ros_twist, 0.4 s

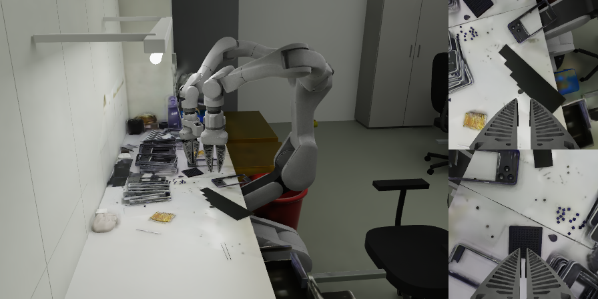R 496 -109 59, -1 5 -100, 89 45 1, 9. L 410 261 169, -1 -5 -100, -97 24 0, 24. Camera 526 1787 808, -9 -93 -34, -100 10 0

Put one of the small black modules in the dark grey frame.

right_twist: {linear: {x: 0.108, y: 0.151, z: -0.005}, angular: {x: -0.07, y: -0.04, z: 0.91}}
right_gripper: {position: 0.009}
left_twist: {linear: {x: 0.000, y: 0.000, z: 0.000}, angular: {x: 0.00, y: 0.00, z: 0.00}}
left_gripper: {position: 0.025}
